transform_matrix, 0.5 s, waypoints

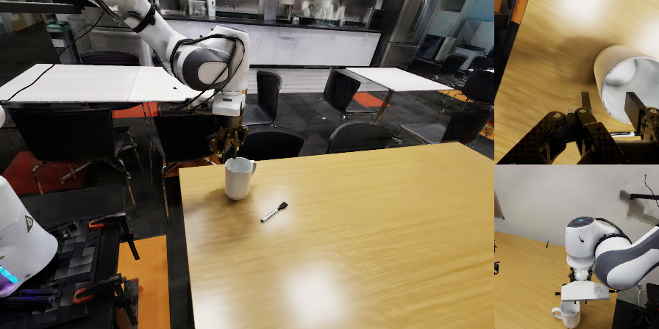R 534 97 167, 0 0 -100, 93 36 0, 41. Camera 350 -480 578, 33 74 -58, 94 -34 9
matrix: -0.362 0.932 0.002 0.534 0.932 0.362 -0.002 0.097 -0.002 0.002 -1.000 0.167; gripper: 0.041

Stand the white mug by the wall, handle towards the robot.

matrix: -0.362 0.932 0.004 0.540 0.932 0.362 -0.002 0.091 -0.003 0.003 -1.000 0.101; gripper: 0.040
